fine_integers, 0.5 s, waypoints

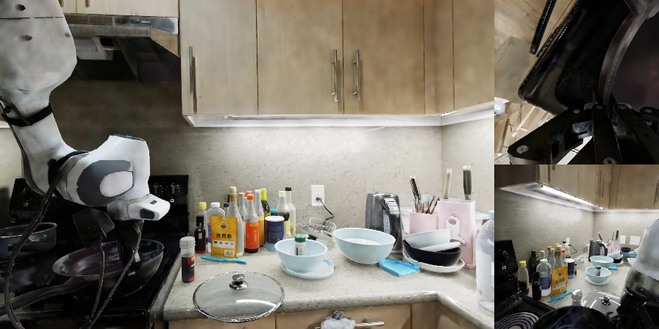R 444 181 113, 14 18 -97, 39 90 22, 5. Camera 25 -323 387, 92 40 -1, 40 -92 -2
44423,18143,11306,6216,29651,3123,536

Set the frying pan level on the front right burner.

44441,18599,10978,6298,29444,3432,0
